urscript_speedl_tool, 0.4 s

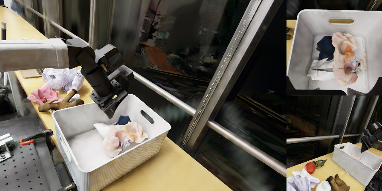R -61 359 458, 41 82 39, 68 1 -74, 56. Camera 560, 11 49 87, 97 -22 0

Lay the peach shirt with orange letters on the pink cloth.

speedl(in_tool([-0.011, 0.005, 0.045, -0.01, -0.01, 0.01]), a=5)
rq_move(64)
